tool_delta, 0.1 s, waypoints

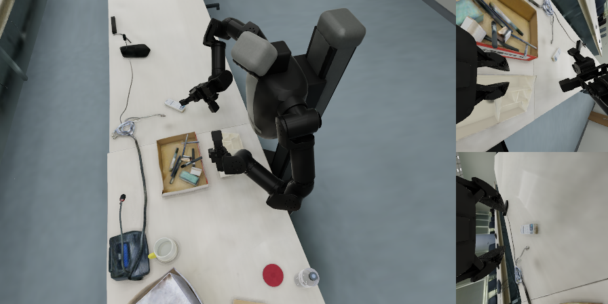R -262 1072 1047, -67 62 42, -53 0 -85, 92. L -64 1109 704, -14 70 70, 98 0 20, 30. Camera 1208, 0 85 53, 100 0 0

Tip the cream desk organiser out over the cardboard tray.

R500499500500499500501 L510499482500500499505
